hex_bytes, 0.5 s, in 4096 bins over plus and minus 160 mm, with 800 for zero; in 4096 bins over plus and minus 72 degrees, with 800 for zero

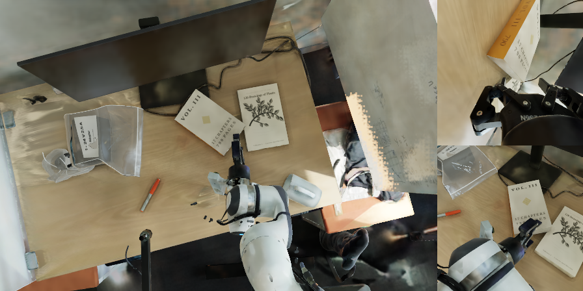R 59 1333 131, -2 45 89, -17 -88 44, 88. Camera 1408, -1 100 9, 100 1 0

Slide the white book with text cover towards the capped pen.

8267759667F37F87FA00C
